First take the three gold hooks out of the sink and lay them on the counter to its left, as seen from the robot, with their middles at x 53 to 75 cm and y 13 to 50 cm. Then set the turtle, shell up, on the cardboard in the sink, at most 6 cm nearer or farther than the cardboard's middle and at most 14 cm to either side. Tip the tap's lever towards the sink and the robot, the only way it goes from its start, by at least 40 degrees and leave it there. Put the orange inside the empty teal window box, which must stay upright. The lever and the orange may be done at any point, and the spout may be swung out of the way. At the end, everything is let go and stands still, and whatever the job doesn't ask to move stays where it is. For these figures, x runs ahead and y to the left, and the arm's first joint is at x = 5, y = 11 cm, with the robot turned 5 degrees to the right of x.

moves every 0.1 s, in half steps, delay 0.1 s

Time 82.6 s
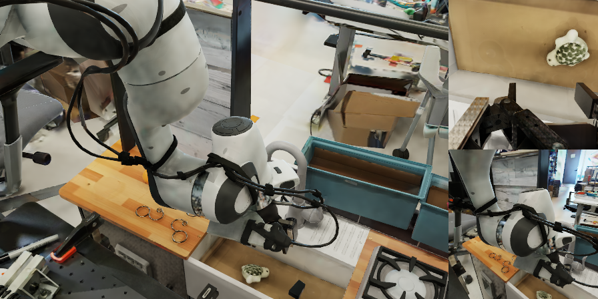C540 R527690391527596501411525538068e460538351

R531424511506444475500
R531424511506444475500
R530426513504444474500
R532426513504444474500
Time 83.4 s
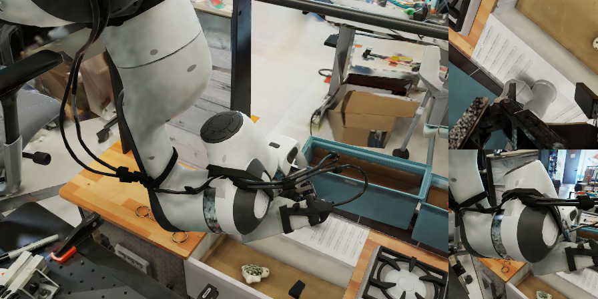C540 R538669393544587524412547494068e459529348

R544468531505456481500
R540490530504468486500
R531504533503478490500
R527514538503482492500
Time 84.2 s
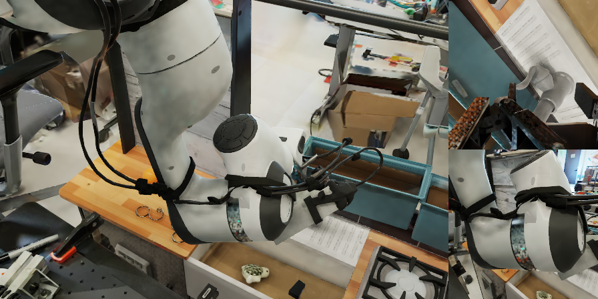C540 R545664396546582533419555477068e462530346

R522520530505488495500
R516516527505488495500e529528492
R514514526507490497500e528524490
R513510524507490497500
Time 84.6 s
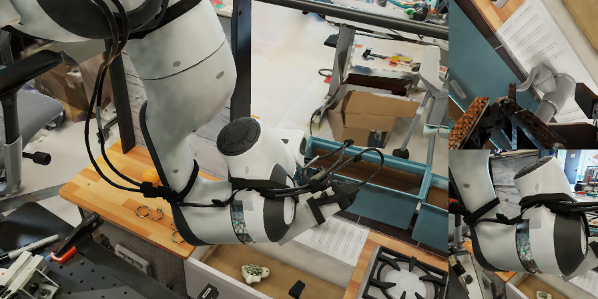C540 R546666397546582534420555475068e464532346

R515508522507492497500
R515508519505494497500
R510508514503496496500
R505508509
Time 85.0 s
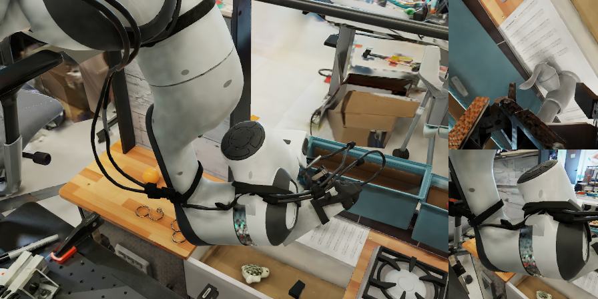C540 R547666399546581537421556474068e466534345

R499504506
hold
hold
R498496498
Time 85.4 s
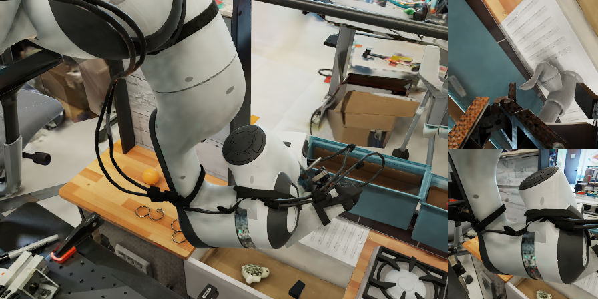C540 R548667400546580538422557474068e467536346

R498496498
R496496497
R496496497
R499496496
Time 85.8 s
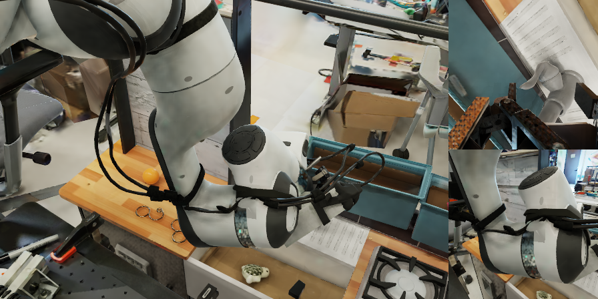C540 R548667400546580538422557474068e466536346

R499496494
R499498494
R499498494
R497498495
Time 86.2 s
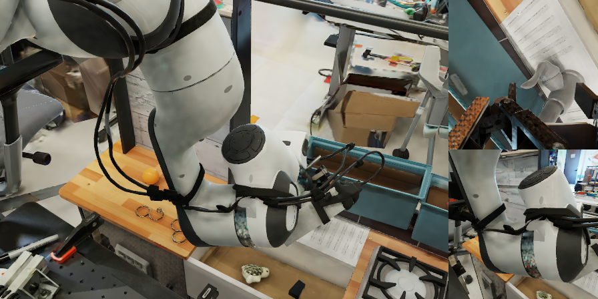C540 R548667400547580538422558474068e466536346

R497500495
R497500495
R496498497
R498498498
R505512507
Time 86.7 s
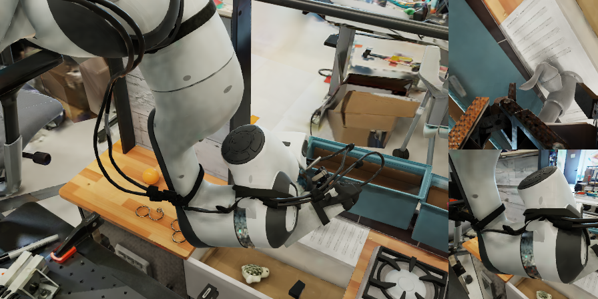C540 R548667399547580537422557474068e466536346

R514528514
R519536519
R523544522e527544494
R521542521e527542494
R515536519
R507530507
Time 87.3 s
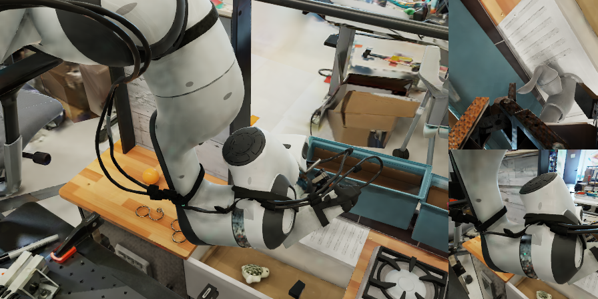C540 R548670401547581537422557474068e467538346

R502528498
R492530487
R483534477
R482536475
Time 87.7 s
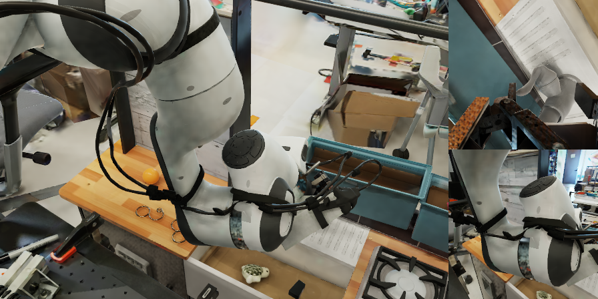C540 R548671400547580537422557475068e467539346

R478540472
R478544472
R478546472
R480546475
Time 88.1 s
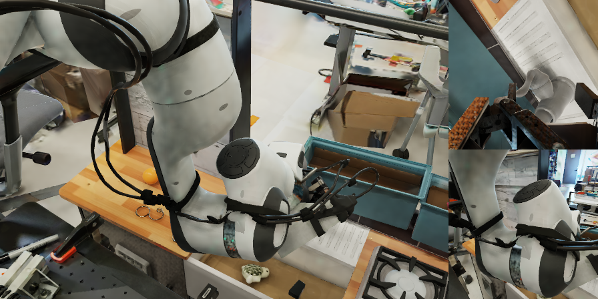C540 R546672397547580538422558476068e467539346

R481548477
R483550479
R485550481e512532502
R486550484e514534500
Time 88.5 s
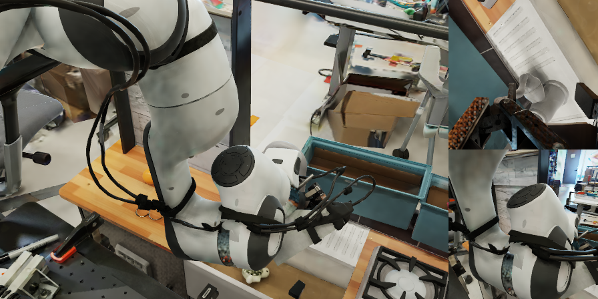C540 R545673394547580538422558476068e467539347

R489548490
R492544497
R498540502
R499536506
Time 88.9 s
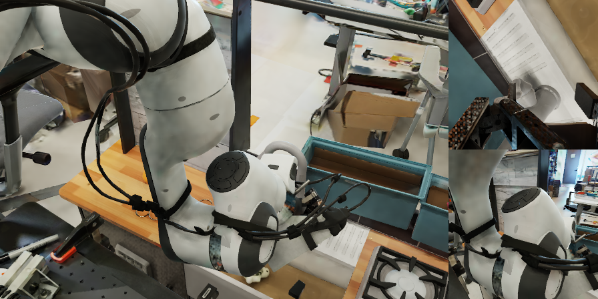C540 R543675392547580536422557475068e467539347

R501534508
R501534508
R502534510
R502534510
R502532510
R502532510
R502532510
R502532510
R502532510
R502532510
R500510510502496502500
R497488508
R471470520501500508500
R445452532500502512500
R421456541499506518500
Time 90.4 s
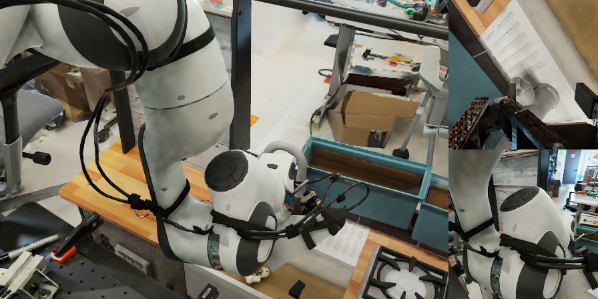C540 R542674393547580537422557475068e466538347

R408464547497510520500
R402476546497512522500
R426488531497510518500
R429498528497512518500
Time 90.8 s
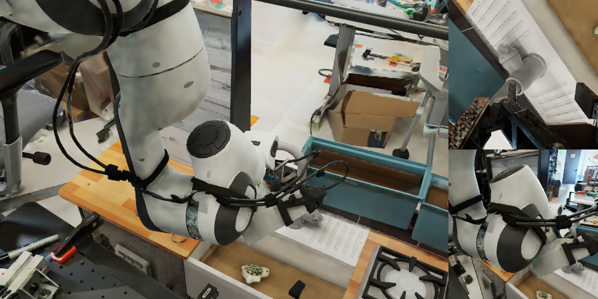C540 R530669400541584535417551476068e460529347

R431504528497514518500
R424506535497514520500
R441504531498512516500
R436502535498512516500
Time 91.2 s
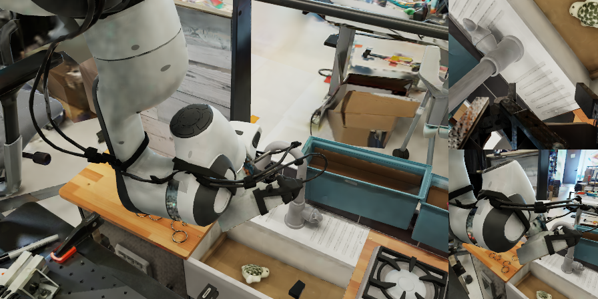C540 R519669405536587532413544479068e456526348

R434502536497514518500
R425504541497514520500
R442502534500512516500
R440500537500512514500
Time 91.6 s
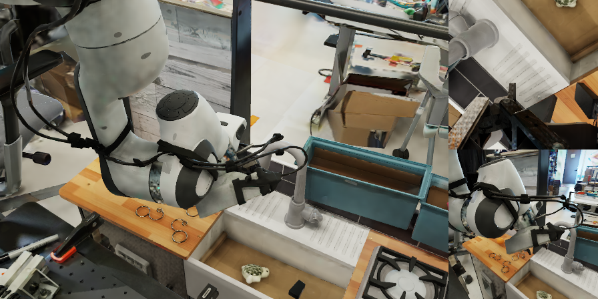C540 R509670410531590530409537482068e451524350

R437502539498514516500
R427506543497514518500
R444502538498512516500
R443502544500512516500
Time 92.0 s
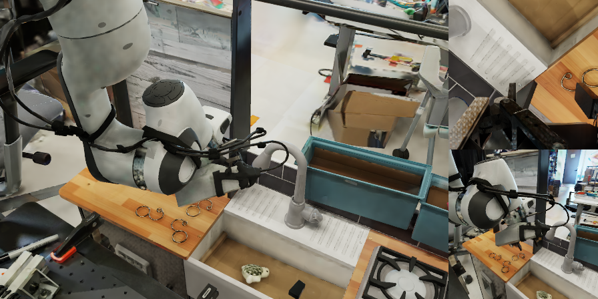C540 R498671415526593527406531485068e448523351

R442504548500514516500
R433506555497514518500
R450504547498512514500
R446504550498512514500
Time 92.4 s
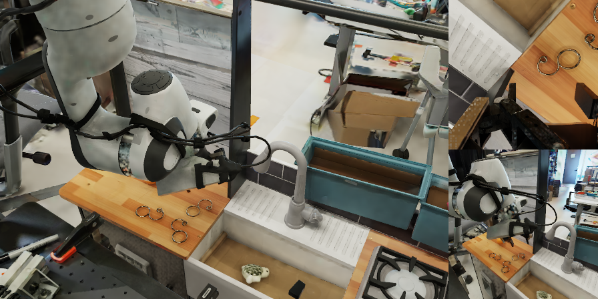C540 R488672420520595526404524488068e445522351

R442504552500514516500
R432506558499516518500
R450504549498512514500
R446506550498512514500
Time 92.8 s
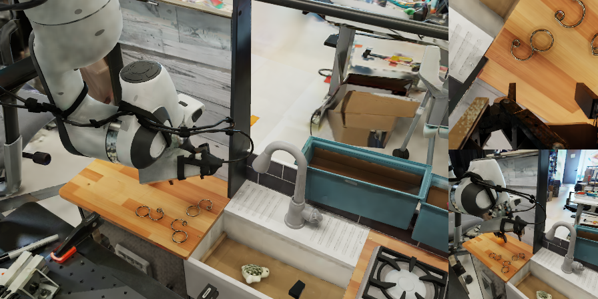C540 R478672425515596524402517492068e442522352

R441508554498514516500
R430512558497516518500
R450510551498514514500
R452514551498512514500
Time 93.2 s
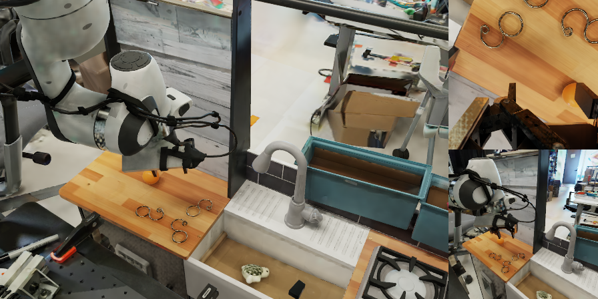C540 R468672431509597522401510496068e440522353

R456520548498512512500
R458524548500512512500
R463526547500512512500
R467526544498510510500
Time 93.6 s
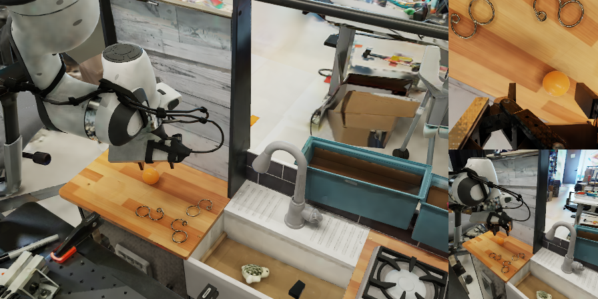C540 R460672435505598521400505499068e438522354

R478528539499510508500
R486528536499508506500
R489528535499508506500
R491528533499508504500
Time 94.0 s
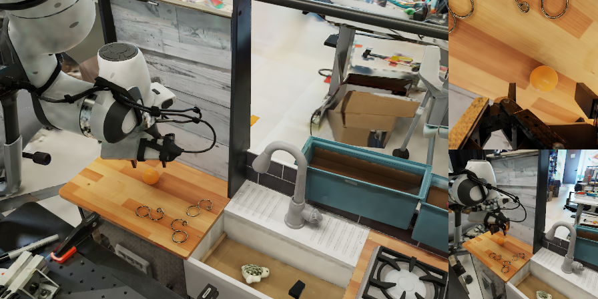C540 R455674438502598521400502501068e437524355

R491528531499508504500
R491528531501508504500
R494528527499506504500
R500524526499506504500
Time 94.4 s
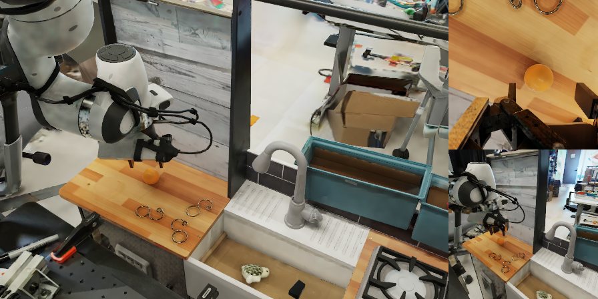C540 R453675439502598520400501502068e436526357

R502520525499506504500
R505516523501506504500
R505516521502506502500
R503514519502506502500
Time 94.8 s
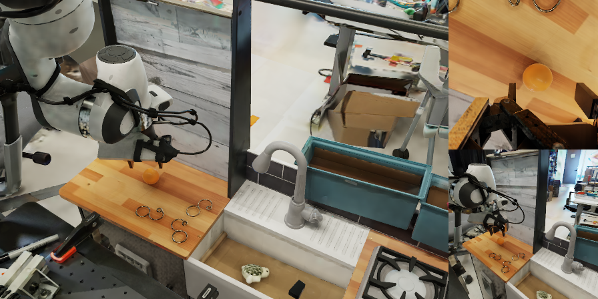C540 R453676440501598520400501501068e436527357

R505514519502506502500
R504514517
R504512513
R503508509
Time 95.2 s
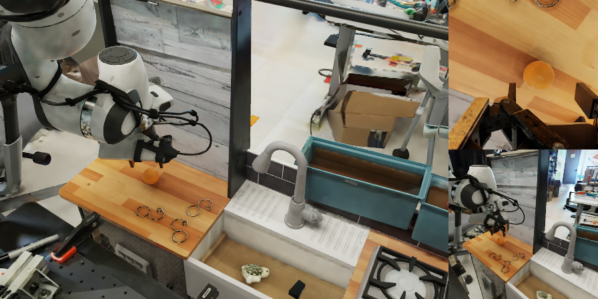C540 R453677442501598521400501503068e436529358

R502502502
hold
R500496498
R499496496
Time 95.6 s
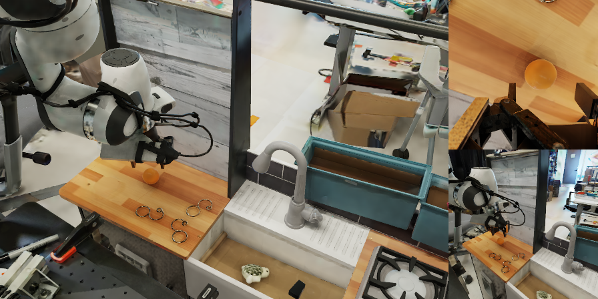C540 R454679443501598521400500504068e437530358

R499496496
R499496496
R499496496
R499496496
R499496496
R499496496
R500516498
R502532500
R501544504
R503552507
R504552513500498500500
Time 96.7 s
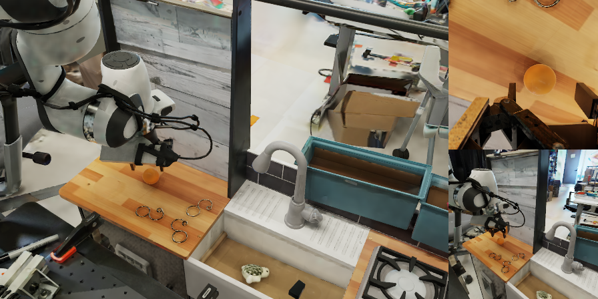C540 R453681442500598520400500504068e437532359

R505548517
R507536519
R507532519
R505530519
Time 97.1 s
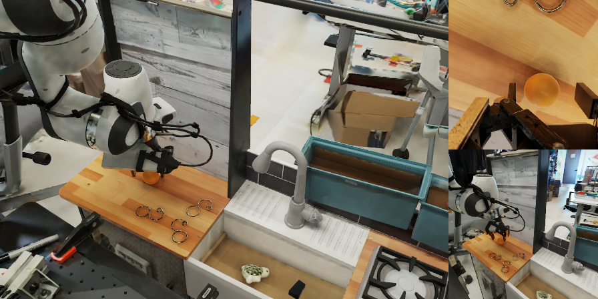C540 R453686442500598519400499505068e437536360

R505530517
R505532517
R506530515
R504526515
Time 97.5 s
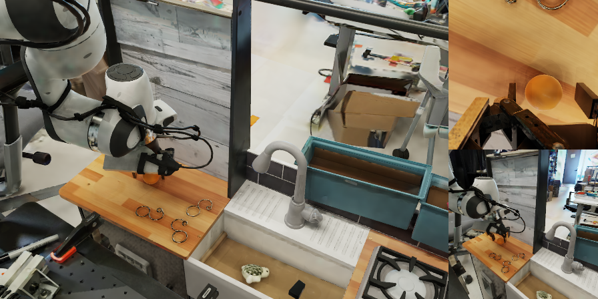C540 R453688443500598519400499505068e438538361

R504520513
R504516513502498498460
R504514513502498498460
R504512513502498498460
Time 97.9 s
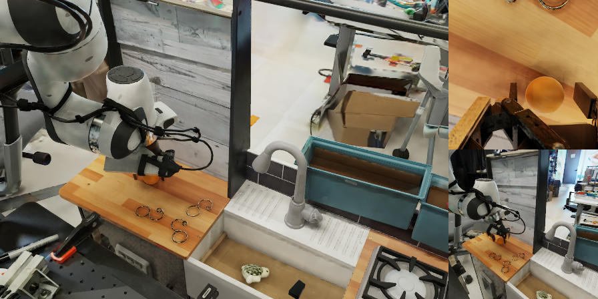C540 R453689443500598519400499505066e438539361

R505512509502498498460
R503510507502498498460
R502510502500498498460
R502510500500498498461
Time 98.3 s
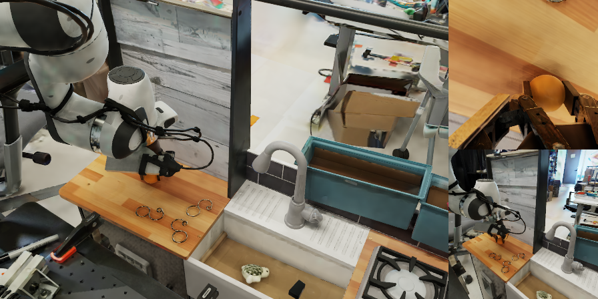C540 R454690444500598520400499505039e438540362

R502510498500498498461
R500510498500498500461
R501510496
R501508496
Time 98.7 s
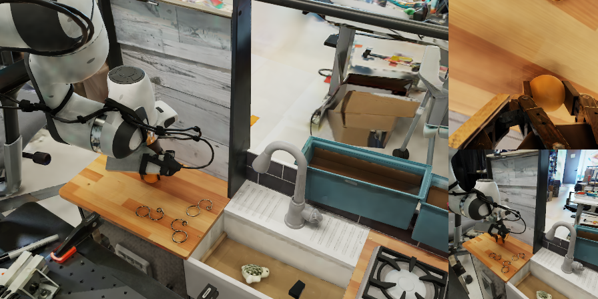C540 R454690445500598520400500504039e438540362

R501508496
R501508496
R501508496
R501508496
R501508496
R501508496
R501508496
R501508496
R501508496
R501508496
R501508496
R501508496
R501508496
R501508496
R501508496
R501484496
R501460496
R503416496500502500490
R503372494
R513334482502506498490
R509356469498506500490
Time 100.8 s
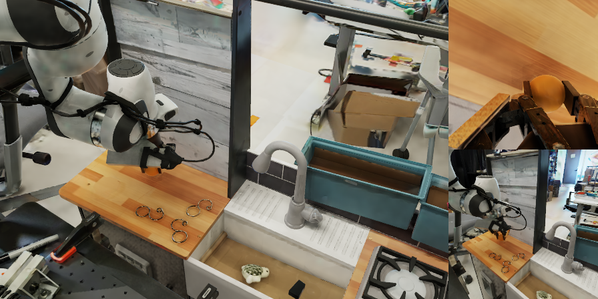C540 R455683448501597523400500504039e437537361

R516350450498510498490
R535358430498514498490
R555358415498518498490
R544388422498516500490
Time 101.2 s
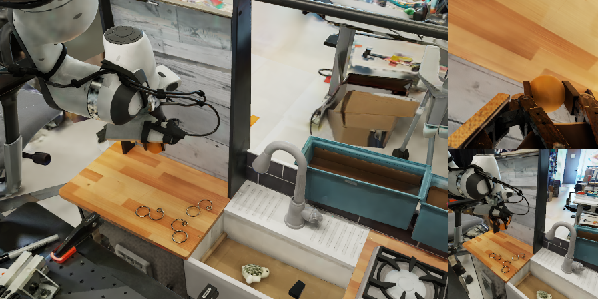C540 R459666448504597525400503505039e437524355

R545406418498516500490
R545424418500514502490
R551432415500514500490
R539442429500512500490
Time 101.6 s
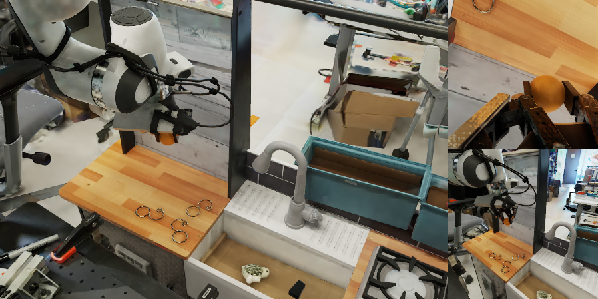C540 R469655441507597525401504511039e438514348

R545442430502510500490
R549442433504510499490
R560440428506510499490
R544446438504510499490
